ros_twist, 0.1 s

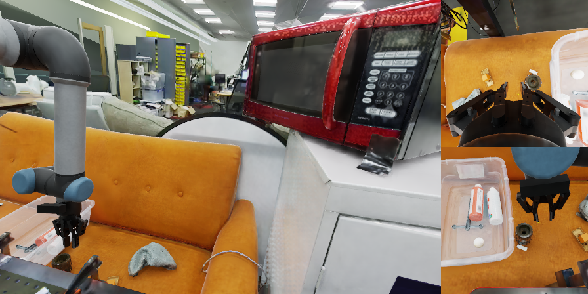R 388 58 153, -29 -17 -94, -1 98 -18, 31. Camera -121 -559 788, 93 17 -34, 21 -98 8

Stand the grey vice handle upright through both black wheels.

twist: {linear: {x: 0.005, y: 0.052, z: 0.023}, angular: {x: -0.05, y: -0.05, z: -0.16}}
gripper: {position: 0.031}
